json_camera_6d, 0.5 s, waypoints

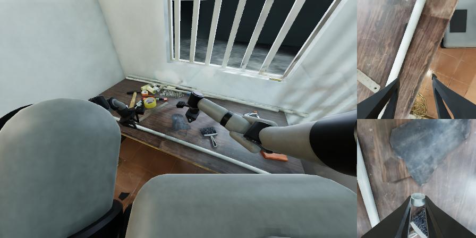R 77 8 733, -15 63 76, 44 -64 62, 20. L -252 33 672, 34 65 68, -2 73 -69, 50. Base. Camera 622, 0 -70 -72
{"right": {"position": [0.077, 0.008, 0.733], "rotation": [-0.884, -0.430, 0.186, 0.444, -0.643, 0.624], "gripper": 0.020}, "left": {"position": [-0.252, 0.033, 0.672], "rotation": [0.940, -0.222, -0.258, -0.017, 0.726, -0.688], "gripper": 0.050}, "base": [0.000, 0.000, 0.000]}

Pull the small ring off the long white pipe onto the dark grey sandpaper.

{"right": {"position": [0.076, 0.007, 0.733], "rotation": [-0.886, -0.431, 0.172, 0.435, -0.644, 0.630], "gripper": 0.000}, "left": {"position": [-0.252, 0.034, 0.671], "rotation": [0.941, -0.220, -0.257, -0.018, 0.726, -0.687], "gripper": 0.050}, "base": [0.021, 0.012, 0.046]}
